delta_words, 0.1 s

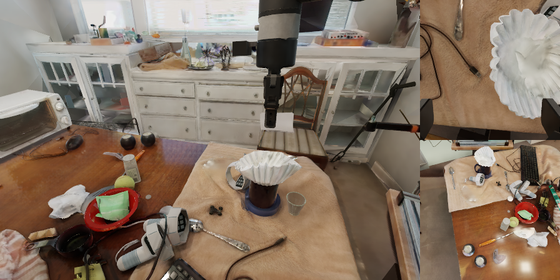R 132 193 410, 3 99 -15, 30 14 95, 85. Camera 511, -1 52 86, 100 1 0

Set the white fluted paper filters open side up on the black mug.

done
